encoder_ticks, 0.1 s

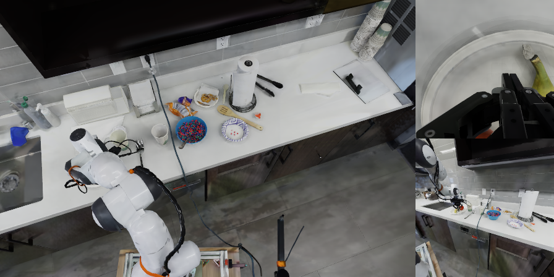R joints 23 23 16 -112 -8 133 -19, 475 378 47, -3 -1 -100, -88 47 2, 4. Camera -52 -147 1360, 47 -1 -88, -1 -100 0
2309,2305,2233,768,1952,3565,1835,4

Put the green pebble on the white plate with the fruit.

2312,2321,2230,770,1934,3595,1835,0
